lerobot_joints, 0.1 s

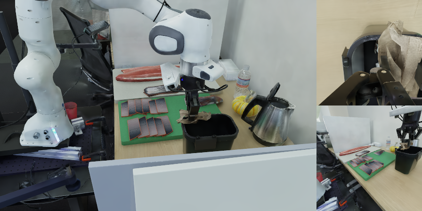R joints -10 8 -18 -114 5 123 -25, 523 -272 209, 0 -1 -100, 11 99 -1, 34. Camera 285 -944 741, 15 81 -57, 98 -18 0
{"j1.pos": -10.0, "j2.pos": 8.4, "j3.pos": -18.4, "j4.pos": -113.6, "j5.pos": 5.0, "j6.pos": 123.4, "j7.pos": -25.4, "grip.pos": 38}

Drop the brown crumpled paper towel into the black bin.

{"j1.pos": -10.1, "j2.pos": 12.3, "j3.pos": -18.1, "j4.pos": -108.0, "j5.pos": 6.0, "j6.pos": 121.2, "j7.pos": -25.5, "grip.pos": 0}
